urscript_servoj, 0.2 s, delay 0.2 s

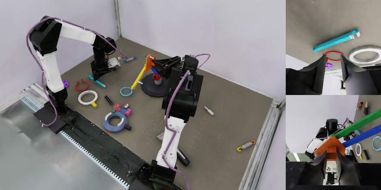R joints 18 109 60 50 -58 89, 378 -10 228, 24 97 0, 1 0 -100, 21. L joints -6 97 63 -55 -7 29, 261 314 57, 1 12 -99, -57 -81 -10, 35. Camera -230 -399 776, 54 42 -73, 60 -80 -1
servoj([0.3184, 1.9102, 1.0506, 0.8694, -1.0041, 1.5499]) # right
rq_move(193) # right
servoj([-0.1013, 1.6936, 1.0921, -0.9632, -0.1192, 0.5049]) # left
rq_move(152) # left

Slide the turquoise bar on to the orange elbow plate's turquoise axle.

rq_move(253) # right
servoj([-0.0686, 1.7074, 1.1296, -0.9816, -0.1600, 0.1726]) # left
